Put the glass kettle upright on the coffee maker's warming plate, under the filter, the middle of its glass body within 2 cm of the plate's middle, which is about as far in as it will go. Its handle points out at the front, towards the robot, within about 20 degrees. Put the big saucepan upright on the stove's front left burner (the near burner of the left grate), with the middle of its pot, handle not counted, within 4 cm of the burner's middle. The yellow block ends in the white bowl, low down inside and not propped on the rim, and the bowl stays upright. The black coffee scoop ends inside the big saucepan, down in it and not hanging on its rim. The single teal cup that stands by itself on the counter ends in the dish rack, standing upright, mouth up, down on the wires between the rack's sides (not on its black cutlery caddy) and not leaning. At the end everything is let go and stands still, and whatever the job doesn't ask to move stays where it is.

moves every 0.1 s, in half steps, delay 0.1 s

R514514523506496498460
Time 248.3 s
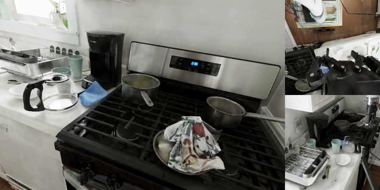C528 R375522365486599498416489553089e351467252

R531528544512490497460
R543540565516486495460
R553548572516484495464
R557550576516482495473
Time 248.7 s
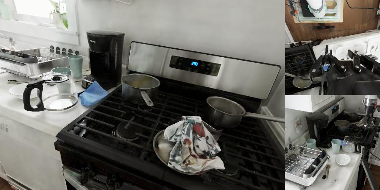C528 R378526371487599503414487549063e352467254

R559548576519482493483
R559548576519482491492
R559546574519482491500
R557546574519482491500
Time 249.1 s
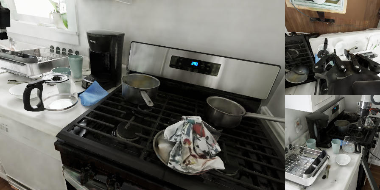C528 R386533382488599512410485541041e355464260

R557544574519480491500
R555546576519480491500
R553546576519480493500
R553546578519480493500
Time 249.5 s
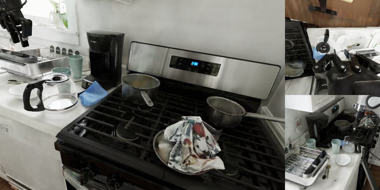C528 R394540393491598520407485533041e359462267

R550546580521482493500
R548544582520482495500
R546544582520482497500
R546544584520482497500
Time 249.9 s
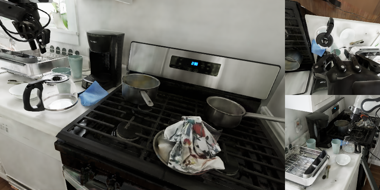C528 R403548404493595529404486522041e364460276

R548542586522482498500
R548540590522482496500
R550536592522482496500
R548532588520482495500
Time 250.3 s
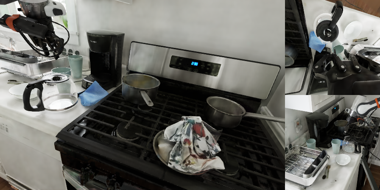C528 R409554413493593537402486514041e368460284

R539522573514486497500
R530524562514488497500
R520524554514488497500
R515524547514490497500
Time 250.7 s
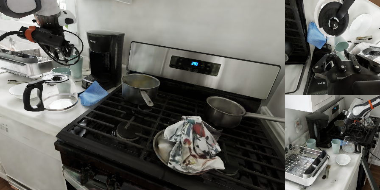C528 R414560421491590542401487507041e372460293

R513522539512490497500
R514516535510492497500
R514510531510494497500
R512508531508494499500
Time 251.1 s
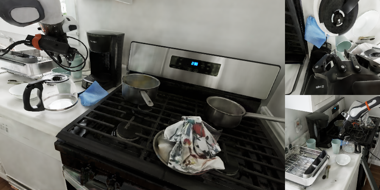C528 R415565425491588546401488503041e374461298

R512506529508494499500
R512508529508494499500
R512506529508496497500
R510502525508498499500
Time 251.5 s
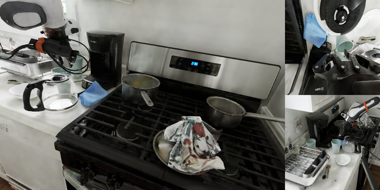C528 R415567426490588547401488500041e374462301

R508498523506498498500
R507494519506498498500
R507490519
R507490517
